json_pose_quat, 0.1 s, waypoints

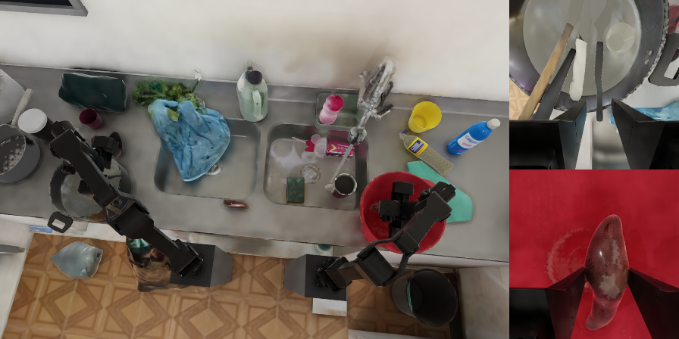R 229 -424 214, 18 11 -98, 98 -6 18, 44. L 255 525 293, 0 8 -100, 100 -1 0, 30. Camera -17 5 1240, 33 4 -94, 9 -100 -1
{"right": {"position": [0.229, -0.424, 0.214], "rotation": [0.024, 0.719, 0.686, 0.103], "gripper": 0.044}, "left": {"position": [0.255, 0.525, 0.293], "rotation": [0.029, -0.708, -0.705, -0.030], "gripper": 0.030}}

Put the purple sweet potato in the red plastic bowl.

{"right": {"position": [0.235, -0.421, 0.180], "rotation": [0.025, 0.719, 0.686, 0.105], "gripper": 0.000}, "left": {"rotation": [0.030, -0.705, -0.708, -0.028]}}
